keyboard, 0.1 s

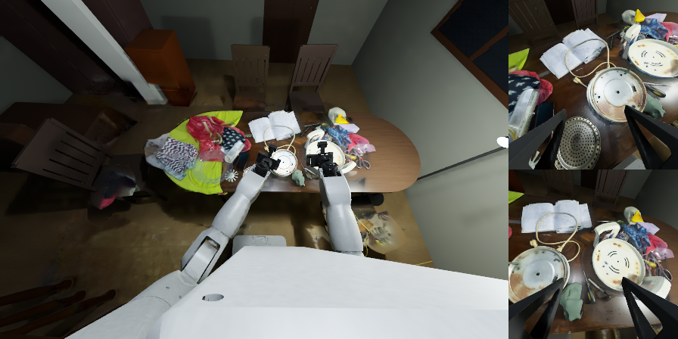R 371 714 440, 12 62 78, 98 -17 -1, 89. L 105 750 446, 32 61 72, 90 4 -43, 88. Camera 971, 1 90 44, 100 -1 0

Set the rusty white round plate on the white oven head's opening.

esc
